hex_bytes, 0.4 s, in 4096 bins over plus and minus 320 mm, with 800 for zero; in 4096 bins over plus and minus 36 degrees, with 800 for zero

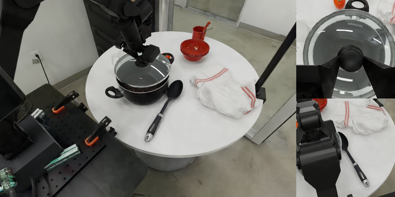R -47 419 570, 19 95 24, 79 0 -61, 40. Camera 599, -3 76 64, 100 4 0

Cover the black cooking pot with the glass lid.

7E880D82B800800800FFF
